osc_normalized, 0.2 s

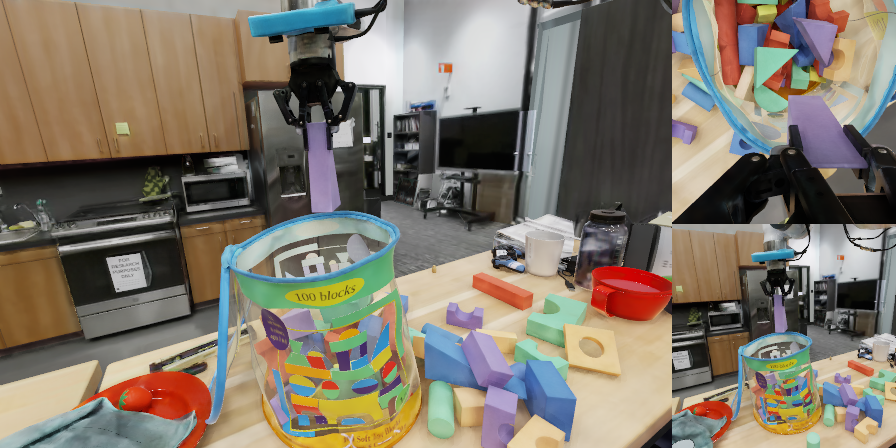R 574 274 428, -2 3 -100, 72 70 0, 35. Camera 113 556 437, 80 -53 -27, -57 -82 -7

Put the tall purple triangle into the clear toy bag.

[-0.019, 0.093, -0.129, 0.006, 0.000, -0.063, 1.00]
